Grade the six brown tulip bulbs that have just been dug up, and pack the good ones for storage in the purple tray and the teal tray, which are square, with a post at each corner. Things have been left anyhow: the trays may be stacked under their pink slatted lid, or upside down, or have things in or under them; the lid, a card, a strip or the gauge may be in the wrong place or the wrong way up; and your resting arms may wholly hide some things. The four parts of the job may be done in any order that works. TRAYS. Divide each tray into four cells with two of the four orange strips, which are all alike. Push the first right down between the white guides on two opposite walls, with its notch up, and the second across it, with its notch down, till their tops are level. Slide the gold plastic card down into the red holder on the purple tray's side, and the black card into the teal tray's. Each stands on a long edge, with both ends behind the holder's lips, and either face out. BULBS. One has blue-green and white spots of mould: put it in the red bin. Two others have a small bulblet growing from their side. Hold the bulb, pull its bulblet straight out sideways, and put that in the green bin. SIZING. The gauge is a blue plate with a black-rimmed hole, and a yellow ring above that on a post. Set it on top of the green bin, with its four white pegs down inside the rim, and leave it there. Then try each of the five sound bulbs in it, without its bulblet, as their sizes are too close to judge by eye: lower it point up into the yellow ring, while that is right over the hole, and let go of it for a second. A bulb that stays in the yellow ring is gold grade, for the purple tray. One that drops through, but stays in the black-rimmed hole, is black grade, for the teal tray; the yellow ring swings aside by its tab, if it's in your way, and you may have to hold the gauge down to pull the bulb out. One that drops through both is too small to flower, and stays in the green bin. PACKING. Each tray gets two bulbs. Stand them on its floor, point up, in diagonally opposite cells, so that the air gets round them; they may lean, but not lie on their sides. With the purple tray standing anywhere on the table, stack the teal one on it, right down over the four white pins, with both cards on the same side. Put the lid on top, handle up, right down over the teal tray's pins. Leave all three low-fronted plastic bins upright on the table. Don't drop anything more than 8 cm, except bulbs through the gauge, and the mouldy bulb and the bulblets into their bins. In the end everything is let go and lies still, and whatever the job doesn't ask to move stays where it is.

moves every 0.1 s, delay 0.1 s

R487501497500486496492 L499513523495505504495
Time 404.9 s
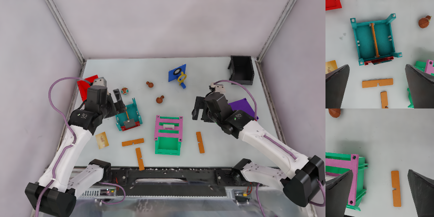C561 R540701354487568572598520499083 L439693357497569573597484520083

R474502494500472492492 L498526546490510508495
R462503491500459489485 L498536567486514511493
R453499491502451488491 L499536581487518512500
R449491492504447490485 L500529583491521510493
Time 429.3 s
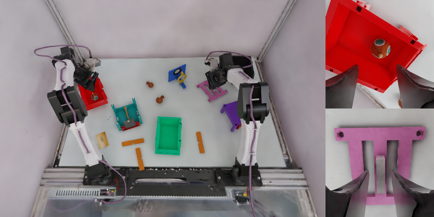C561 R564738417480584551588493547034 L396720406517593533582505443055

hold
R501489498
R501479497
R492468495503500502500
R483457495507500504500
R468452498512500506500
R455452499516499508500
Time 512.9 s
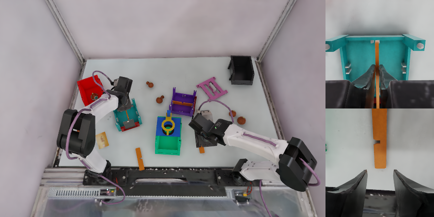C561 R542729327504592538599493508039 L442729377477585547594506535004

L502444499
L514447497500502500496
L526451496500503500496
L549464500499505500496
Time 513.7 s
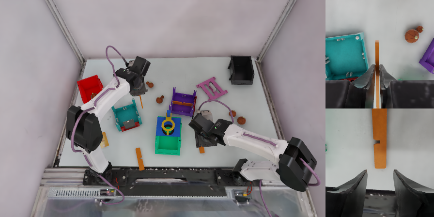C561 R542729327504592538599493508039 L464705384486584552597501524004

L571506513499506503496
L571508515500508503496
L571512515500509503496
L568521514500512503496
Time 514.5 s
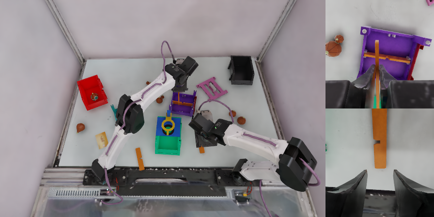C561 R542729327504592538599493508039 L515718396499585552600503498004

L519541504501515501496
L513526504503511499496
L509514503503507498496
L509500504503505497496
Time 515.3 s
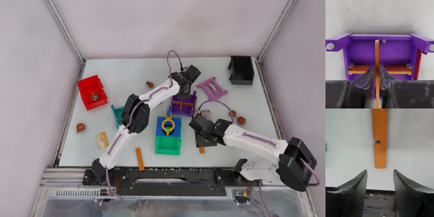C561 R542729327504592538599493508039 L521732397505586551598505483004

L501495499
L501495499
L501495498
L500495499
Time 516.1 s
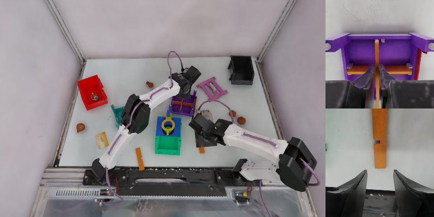C561 R542729327504592538599493508039 L521732397505586551598505482004

L500495501
L500497501
hold
hold
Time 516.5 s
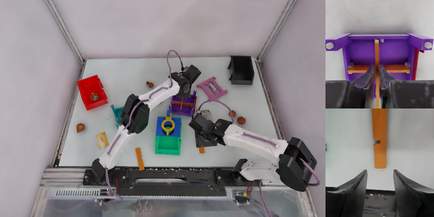C561 R542729327504592538599493508039 L521731397506586551598504482004

hold
L500503499
L501506498
L501507497
L501509497501500500496
L502510497
L503508498
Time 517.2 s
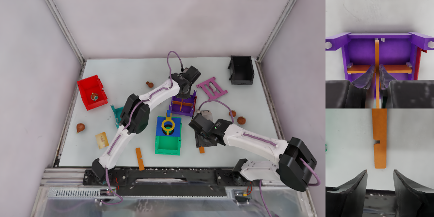C561 R542729327504592538599493508039 L521733396505586551598505482004

L504505501
L503504501
L502503500
L501502500
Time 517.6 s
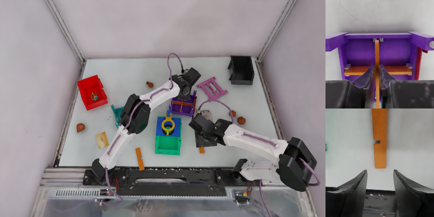C561 R542729327504592538599493508039 L522734396506586551598504481004

L501502500
L500502500
hold
hold
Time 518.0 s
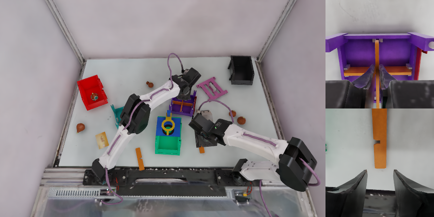C561 R542729327504592538599493508039 L522734396506585552598504481004

hold
hold
hold
hold
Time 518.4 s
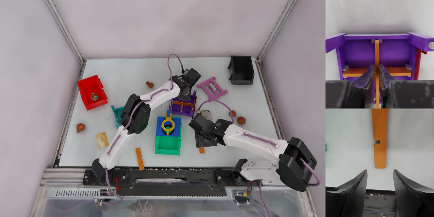C561 R542729327504592538599493508039 L522735396506585552598504481004

L499503500
L499506500
L499509500
L499510500
L500511500
L500511500
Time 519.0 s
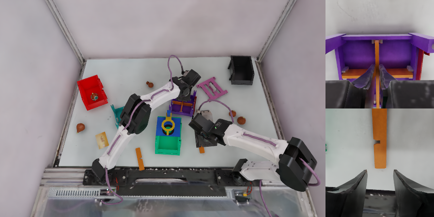C561 R542729327504592538599493508039 L522737396506585552598505481004

L500509500
L500507500
L500505500
L500505500
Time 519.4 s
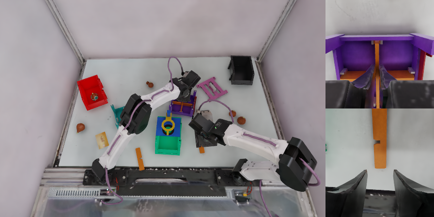C561 R542729327504592538599493508039 L522738396506585552598504481004

L500505500
L500504500
L500504500
L500504500
L500504500
L500504500
L500504500
L500504500
L500504500
L500504500
L500504500
L500504500
L500504500
L500503500
L500503500
L500503500
L500503500
L500503500
L500503500
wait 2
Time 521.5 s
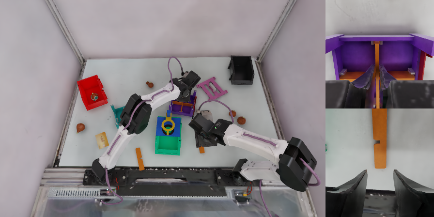C561 R542729327504592538599493508039 L522738396506585553598504482004

hold
R500513500 L500502500500500500514
R500524500 L500502500500500500514
R501525499 L500501500500500500513
R502528498 L499492500
R500524500 L499483501
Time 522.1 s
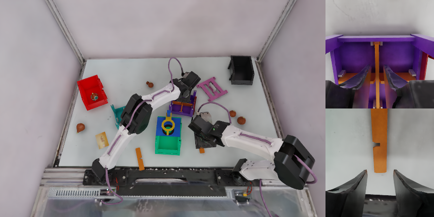C561 R542734327505593538599492508039 L522740396506585552598505481017

R499521501 L500481501
R501518500 L500476501
R500513500 L499477500
R501510500 L497480499
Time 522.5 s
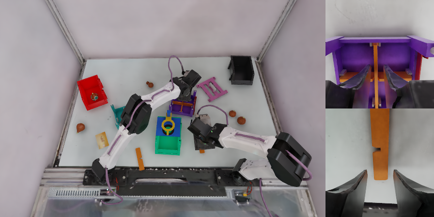C561 R542739327504593538599492508039 L523737397506585553598504482017

R502510498 L496481498
R503510497 L496482498
R504511497 L496482498
R504511497 L496482498
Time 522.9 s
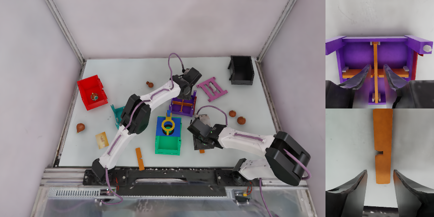C561 R541740328503592539599494508039 L523733397506585553598504482017

R505509497 L496484498
R504507496 L497487499
R505506496 L497489499
R505506496 L497490499
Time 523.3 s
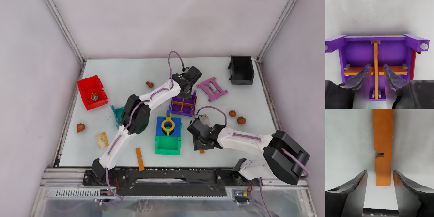C561 R541741328503592539600494508039 L523731397506585553598504481017

R505506496 L497492499
R505505496 L497492499
R502502498 L497492499
L498494500
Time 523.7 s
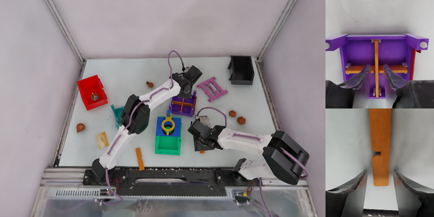C561 R542743327504592538599493508039 L523730397506585552598505481017

L498495500
L499495501
L500495501
L501495501
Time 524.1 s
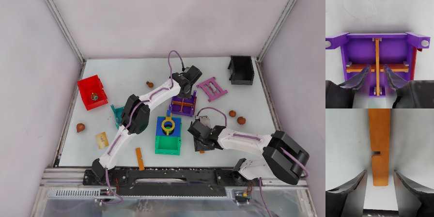C561 R542743327504592538599493508039 L522730396505585552598505481017

L501495501
L501495501
L501495501
L501495501
L501495501
L501495501
L501495501
L501495501
L501496501
L501496501
L501496501
L501496501
L501497500
hold
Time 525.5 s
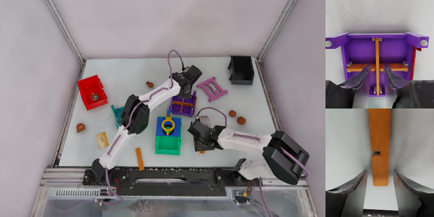C561 R542743327504592538599493508039 L522730396506585552598505481017

hold
hold
R500500500500499500460 L500502500
R500500500500499500460 L500502500
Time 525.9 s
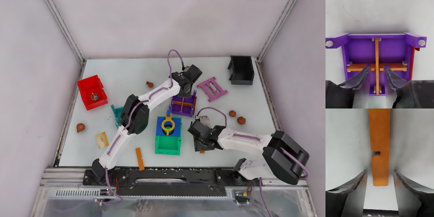C561 R542743327504592538599493508033 L522729397506585553598504481017

R500500500500499500473 L500502500
R500500500500499500478 L500503500
R500500500500499500478 L500502500
R500500500500500500478 L500502500
L500502499
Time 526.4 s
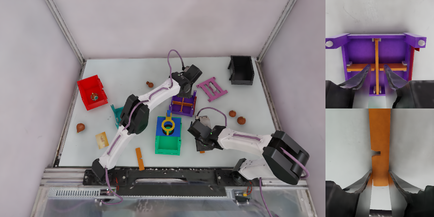C561 R542743327504592538599492508023 L522729397506585553598504481017

L500502499
L500502499
L500502500
L500502500
L500502500
L500502500
L500502500
L500502500
L500502500
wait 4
L500502499
L500503499
L500503499
L499503500
L499503500
L499502499
L500502499
L500503499
L499503499
L499502500
L499502500
R499491501 L494497487499500499500
R498483502 L489492474500500498500
R498474502 L479474467500498493500
R497466503 L477444471504496486500
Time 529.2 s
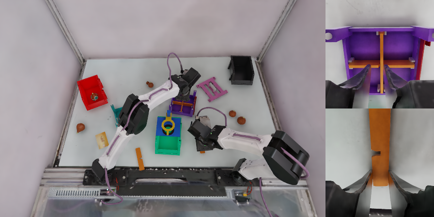C561 R542742327505593537599492508023 L518733392503587549598507481017

R492454521503499515490 L483415480509493474500
R490445537503498528490 L485404484512491467500
R486438552503497540490 L495409481510489463506
R478433558505494547490 L505417481508488462506
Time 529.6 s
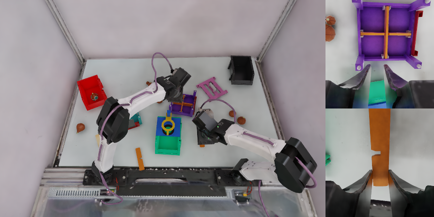C561 R542730334494592540600505503023 L511713382516582554598490485018

R467432557507489550490 L528428480507488462507
R462429556509486552490 L544436477505489463500
R460426556510485554490 L539457482503492472500
R461422558511486555490 L527474488501495482500
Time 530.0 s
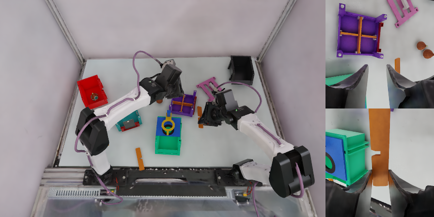C561 R541717350464583543591540499023 L514693378533570563592462494025

R469436540511488542490 L508486498500495490500
R475449523510490529490 L499491503501496494500
R482461507509491517490 L498492503501497496500
R486470502507493512490 L497493503502497496500
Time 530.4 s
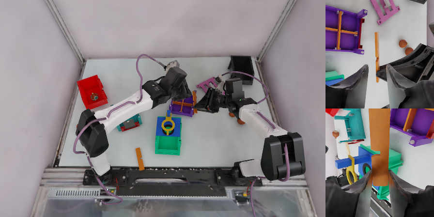C561 R535704364433560544569572506023 L522689373541566564587451495025

R490475502506494508490 L496493503502498497500
R492478502505495507490 L496494503502498498500
R494481502504496505490 L497494503
R496486501503497504490 L498497503
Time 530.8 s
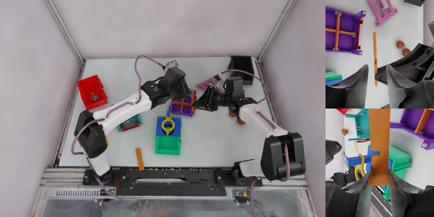C561 R533701364429555543565576510023 L522688373541564564586449496025

R499493500
hold
L499502500
hold
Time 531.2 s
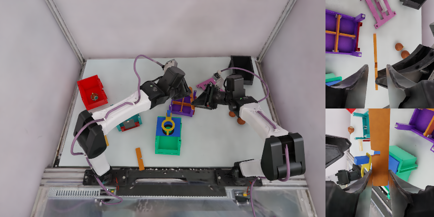C561 R531697364425551542561578514023 L521687374541563566585448496025

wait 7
L504509502498500501500
L507515504497500502500
L509519506497500503500
L511522507497500503500
L513522508497500503500
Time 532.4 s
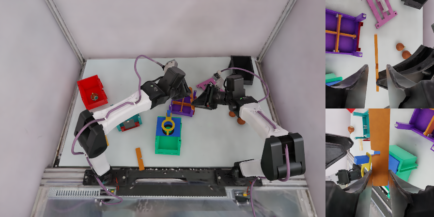C561 R531697364425551542561578514023 L522689374540564565586449497025

L513516508
L513510508
L513506507
L514505508
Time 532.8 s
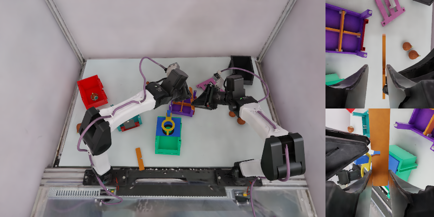C561 R531697364425552542561578514023 L522695375538567563588452499025

L515505508
L515505508
L513503507
L512501505
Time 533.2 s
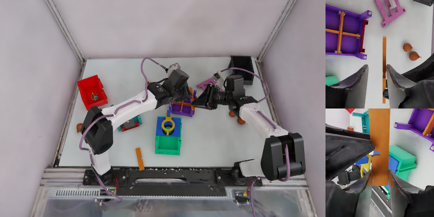C561 R532697364426552542562578513023 L523696376538567563588452499025

L511500504
L511500504
L511500504
L510500503
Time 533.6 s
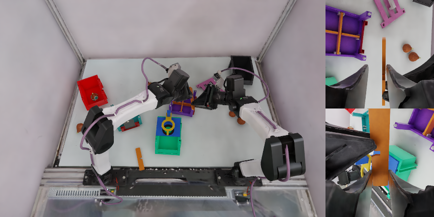C561 R532697364426552542562578514023 L524697377538567564587451499025

L507501502
L503499500
L502499499
hold
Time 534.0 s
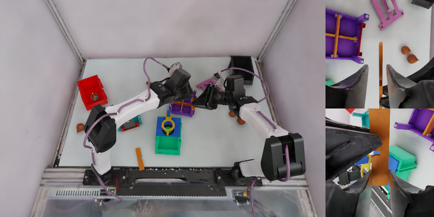C561 R532697364426552542562578514023 L526697378538566564587451499025

hold
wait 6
L499499500500500500474
L499499500500500500474
L499499500500500500483
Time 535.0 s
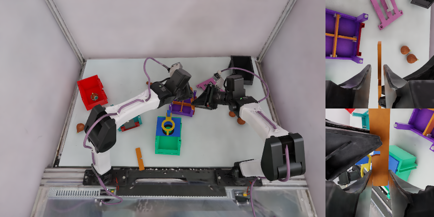C561 R532697364426552542562578514023 L526697378539566564587450499011

L497501500
L497501500
L497501500
L497501500
L497501500
L498501500
L498501499
L498501499
L498501499
L498501499
hold
L499501499
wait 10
R500500500501500500518
R499500500501500500518
R508495500501500500517
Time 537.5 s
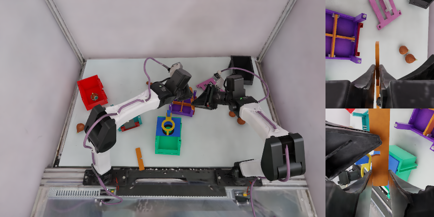C561 R531697364425552542561578514031 L526697377539567564587451499004

R517490499 L502497501
R528482497 L505494502501500496496
R535475494 L505493503501500496496
R524481490499497500500 L480494511501496501496
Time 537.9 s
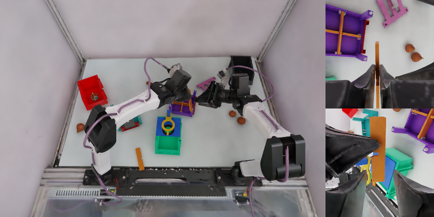C561 R537694367427551546562577513040 L525698377536569563589454499004

R510492486497495500500 L456493519500493506496
R499503484495495500500 L431496524499490511496
R495506485495495501500 L413498525498488514496
R496504489496496501500 L407504517497489517496
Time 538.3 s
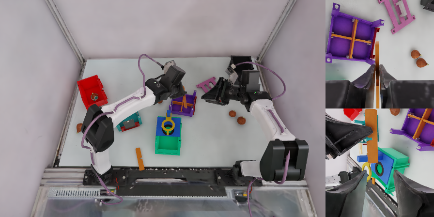C561 R543689367428551547563577514040 L514697382530570565590457505004

R496503490497496501500 L408513507494490519496
R496503491497497501500 L409522499492491520496
R497502494 L409526494490491520496
R498501497 L409528488489491520496
